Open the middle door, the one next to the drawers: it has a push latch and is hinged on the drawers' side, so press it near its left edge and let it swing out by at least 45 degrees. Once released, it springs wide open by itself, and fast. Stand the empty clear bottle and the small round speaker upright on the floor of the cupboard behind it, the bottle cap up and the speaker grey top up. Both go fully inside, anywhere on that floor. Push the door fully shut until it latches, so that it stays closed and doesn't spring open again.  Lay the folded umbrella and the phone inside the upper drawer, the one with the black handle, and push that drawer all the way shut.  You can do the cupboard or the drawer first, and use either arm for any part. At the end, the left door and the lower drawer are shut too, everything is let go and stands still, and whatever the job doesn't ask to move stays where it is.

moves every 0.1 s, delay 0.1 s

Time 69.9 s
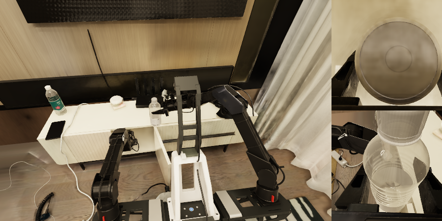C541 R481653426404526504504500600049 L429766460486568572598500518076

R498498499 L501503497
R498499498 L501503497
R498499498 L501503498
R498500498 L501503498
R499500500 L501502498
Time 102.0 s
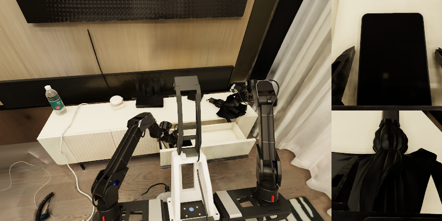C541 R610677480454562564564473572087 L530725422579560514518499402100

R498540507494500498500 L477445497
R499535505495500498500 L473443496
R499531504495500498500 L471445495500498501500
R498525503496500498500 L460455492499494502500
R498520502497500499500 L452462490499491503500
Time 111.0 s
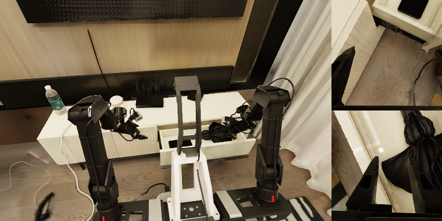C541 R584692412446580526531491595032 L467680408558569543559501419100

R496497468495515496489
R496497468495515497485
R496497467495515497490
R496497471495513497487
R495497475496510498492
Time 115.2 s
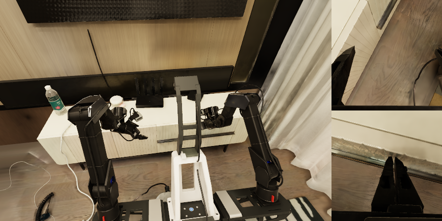C541 R562708449475574563593500537000 L467680408558569543559501419100

R498494516504502502500
R498493518505502502500
R498491519506502502500
R499489519507502502500
R499488519507502502500
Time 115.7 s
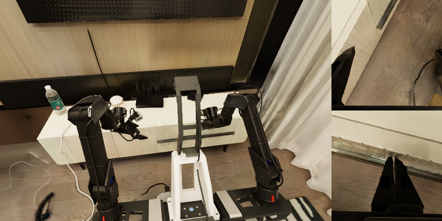C541 R561710448475575561593501537000 L467680408558569543559501419100

R500488518507502502500
R500488518507502502500
R500487518507502502500
R500487518507502502500
R500487518507502502500
R500487518507502502500
R503485506506502501500
R506482493505502501500
R511474474503502501540
R515472457499501500540
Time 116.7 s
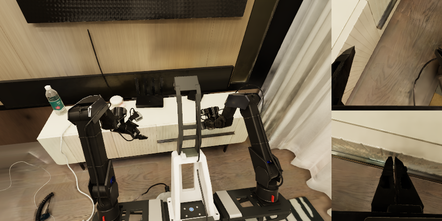C541 R563706447476572565594500535005 L467680408558569543559501419100

R517460460502501501540
R518446472508502503540
R517447483509503503540
R514455487508503503540
R507472494505501502525
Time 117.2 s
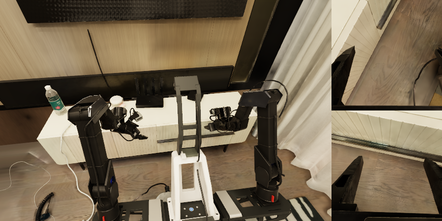C541 R572689431477569569595499532083 L467680408558569543559501419100

R502487497502500501510
R500496500
hold
hold
hold
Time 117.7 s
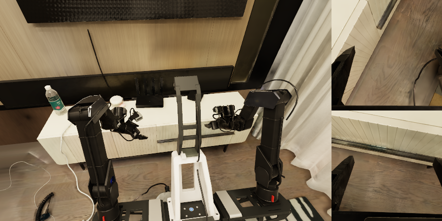C541 R573684430477567571595499531101 L467680408558569543559501419100

hold
hold
hold
hold
hold
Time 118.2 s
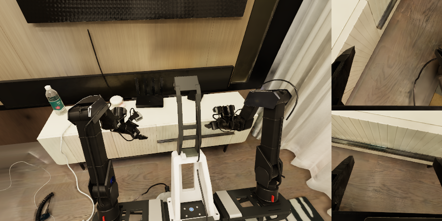C541 R573684430477567571595499532101 L467680408558569543559501419100

hold
hold
hold
hold
hold
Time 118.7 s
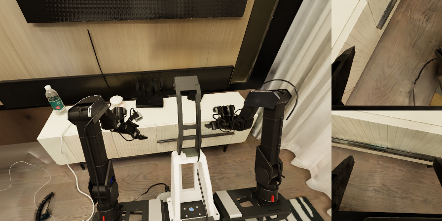C541 R573684430477567571595499532101 L467680408558569543559501419100

done
